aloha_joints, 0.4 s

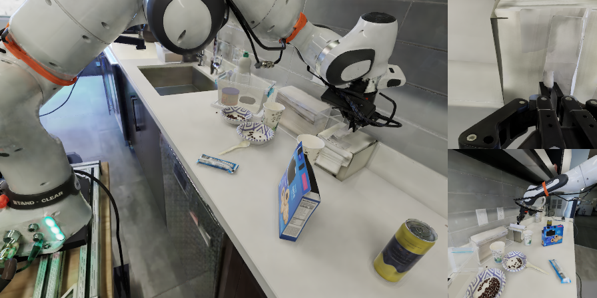R joints -11 49 9 -66 4 138 -21, 859 -46 163, 39 11 -91, -22 97 2, 9. Camera 182 -506 497, 36 75 -56, 92 -38 9
[-0.188, 0.852, 0.160, -1.156, 0.063, 2.406, -0.374, 0.10]

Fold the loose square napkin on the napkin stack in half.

[-0.216, 0.894, 0.167, -1.144, 0.065, 2.447, -0.419, 0.00]
